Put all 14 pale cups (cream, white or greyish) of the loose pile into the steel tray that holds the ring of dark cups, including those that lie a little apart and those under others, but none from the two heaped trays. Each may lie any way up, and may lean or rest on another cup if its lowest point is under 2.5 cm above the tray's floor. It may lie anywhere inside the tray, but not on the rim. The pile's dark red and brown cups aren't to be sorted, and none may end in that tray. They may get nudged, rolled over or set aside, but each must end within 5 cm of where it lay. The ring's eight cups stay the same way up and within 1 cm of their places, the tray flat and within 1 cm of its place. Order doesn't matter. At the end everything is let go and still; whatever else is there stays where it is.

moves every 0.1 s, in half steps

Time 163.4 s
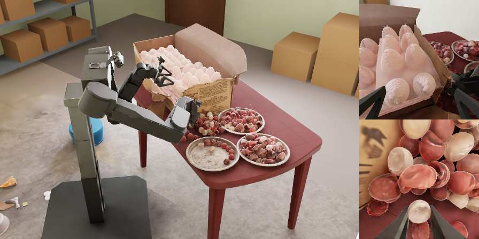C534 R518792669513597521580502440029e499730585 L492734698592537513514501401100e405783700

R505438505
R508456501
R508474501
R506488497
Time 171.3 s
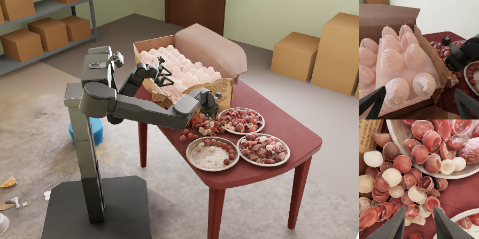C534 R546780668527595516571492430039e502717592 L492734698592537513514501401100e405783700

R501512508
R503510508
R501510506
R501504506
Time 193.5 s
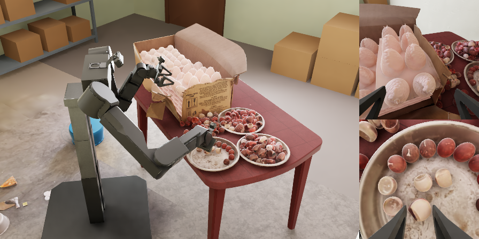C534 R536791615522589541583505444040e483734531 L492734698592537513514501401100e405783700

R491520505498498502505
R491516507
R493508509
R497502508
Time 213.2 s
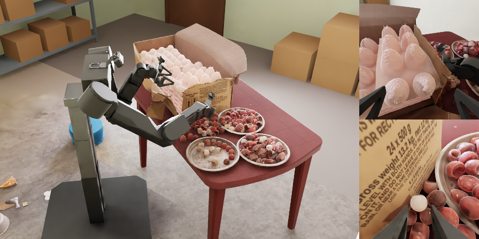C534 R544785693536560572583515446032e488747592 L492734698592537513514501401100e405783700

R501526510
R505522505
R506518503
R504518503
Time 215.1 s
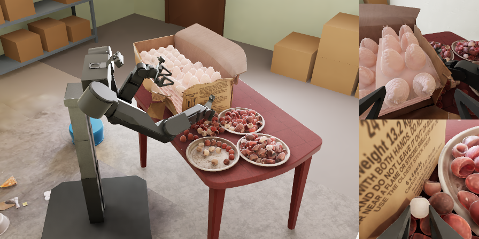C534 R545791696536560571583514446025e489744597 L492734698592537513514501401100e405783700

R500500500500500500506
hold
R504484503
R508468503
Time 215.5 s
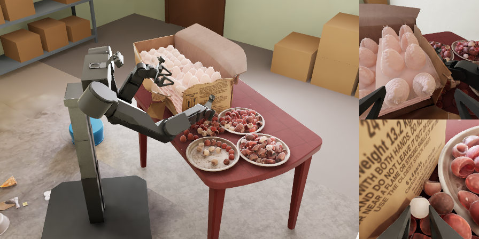C534 R545791696536561571583514446025e489744597 L492734698592537513514501401100e405783700

R508456503
R510446501
R511438495
R509434495506500497500
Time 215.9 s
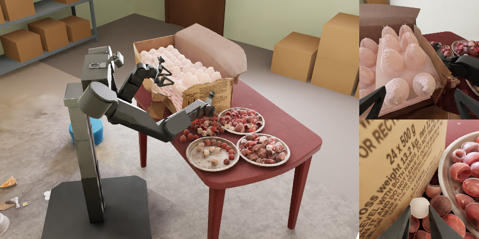C534 R545784696535563569583514446025e490743596 L492734698592537513514501401100e405783700

R508448497506500497500
R508468497
R509484495
R509484495
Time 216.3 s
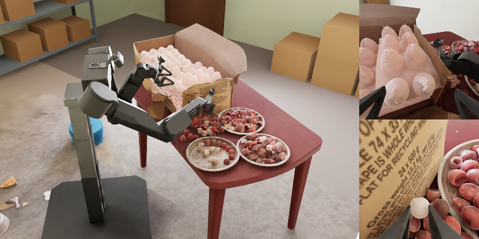C534 R545781696535562570583514446025e491742595 L492734698592537513514501401100e405783700

R507486495
R509488495
R507494495
R505500493
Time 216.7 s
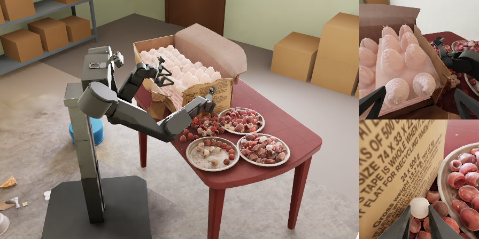C534 R546779696535561571583514447025e491742595 L492734698592537513514501401100e405783700

R505502493
R505504495
R503504496
R502502498
hold
R500498468496502501500
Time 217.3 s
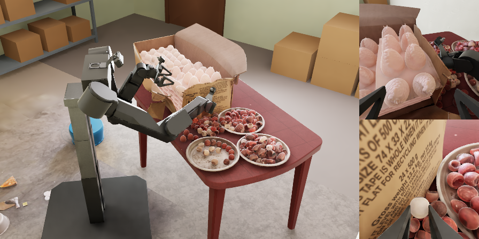C534 R546779696536560571583514447025e491742594 L492734698592537513514501401100e405783700

R500492439491502505500
R502490442
R496496443495500503500
R483500445493498507500
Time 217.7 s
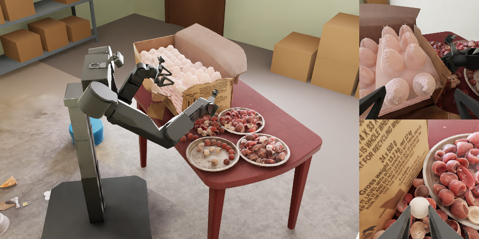C534 R547777683534566567582513445025e492743583 L492734698592537513514501401100e405783700

R487494434493500505500
R497496451
R492500454497500504500
R485504447493500507500
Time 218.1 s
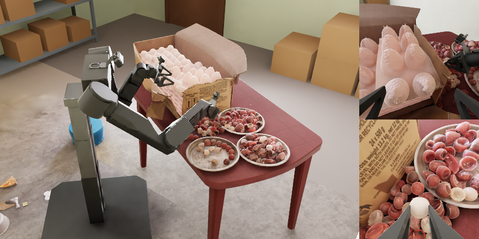C534 R547776672533570563581513443025e492743574 L492734698592537513514501401100e405783700

R490504430491500507500
R497504447495502503500
R497502453495500503500
R487504448493498505500
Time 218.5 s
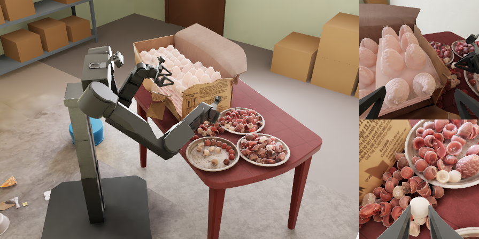C534 R547776660531574559580513442025e491743565 L492734698592537513514501401100e405783700

R492504428491500505500
R498508445493502505500
R493506452495500505500e484512468
R487504448495500507500e483512463
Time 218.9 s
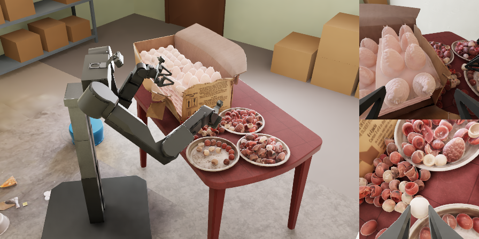C534 R547776648529578555579513440025e490743557 L492734698592537513514501401100e405783700

R489504434493502505500
R498508445494502503500
R495504451494500503500
R487506448493498507500
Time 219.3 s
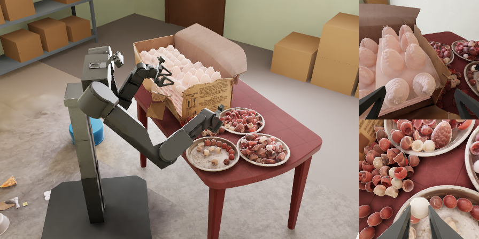C534 R547776638528581551578512438025e488742550 L492734698592537513514501401100e405783700

R492504430491500507500
R500508441494504503500
R495510449494502503500
R487512448493498507500
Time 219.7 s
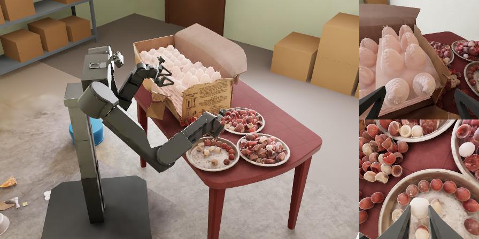C534 R547776627526584547577512437025e486740543 L492734698592537513514501401100e405783700

R490514430491500507500
R498514443493504505500
R494530469493500505500
R490542488495498505500
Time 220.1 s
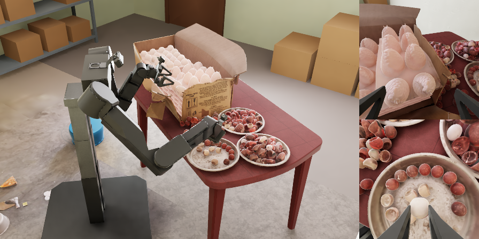C534 R547777616524587543576511436025e484738536 L492734698592537513514501401100e405783700

R492552485493500507500
R490552484493500507500
R491544489493500505500
R489540494495500503500
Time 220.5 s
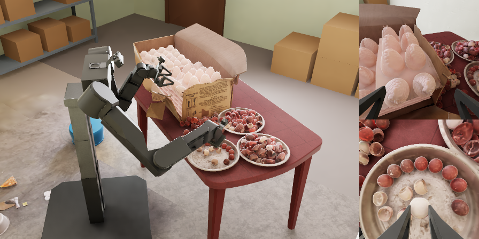C534 R547783613522588541576511435025e483739536 L492734698592537513514501401100e405783700

R488538498
R488538498495498503500
R490538501495498503500
R490536503
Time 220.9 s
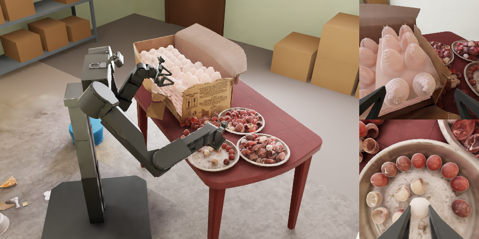C534 R547785612522589541575511435025e483740536 L492734698592537513514501401100e405783700

R487538504
R487532504
R487526504
R489520507
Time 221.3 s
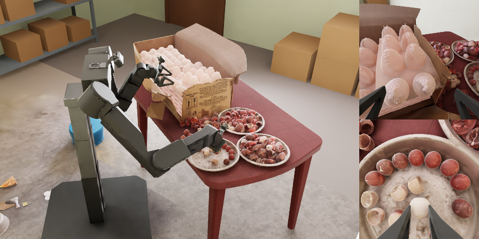C534 R547788611522589540575511435025e482740536 L492734698592537513514501401100e405783700

R489520507498498502514
R489514507498498502508
R493508507498498502505
R497502510
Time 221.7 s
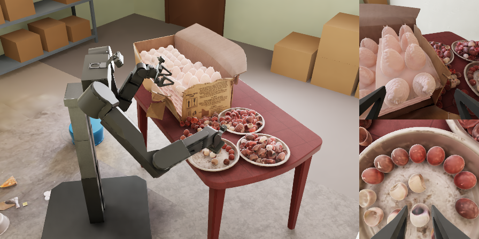C534 R546790612521590539575511435034e482741536 L492734698592537513514501401100e405783700

R499500508
hold
hold
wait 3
R505476505
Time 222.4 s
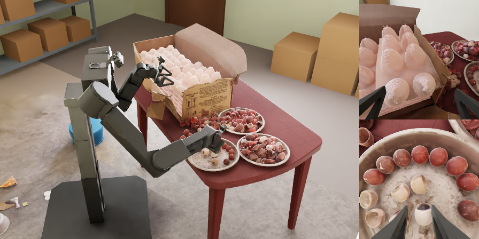C534 R546790612521590539576511435034e482741537 L492734698592537513514501401100e405783700

R511454510
R507436533504502503500
R500428555507502505500
R487448579509502511500
